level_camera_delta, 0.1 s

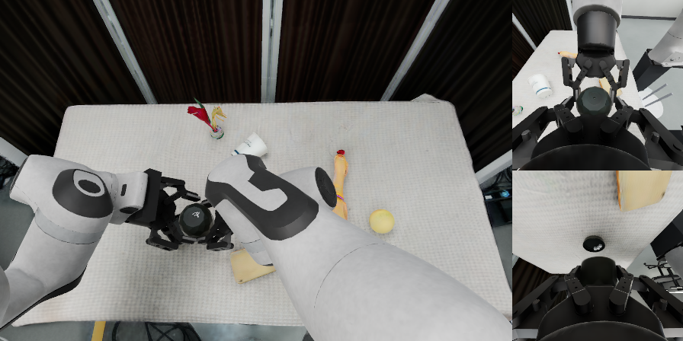R -120 743 204, -71 71 2, -2 0 -100, 69. L -136 716 204, 71 70 -1, -1 0 -100, 85. Camera 885, 0 91 41, 100 0 0

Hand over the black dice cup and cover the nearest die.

R500500500500500500460 L480484500501500501499
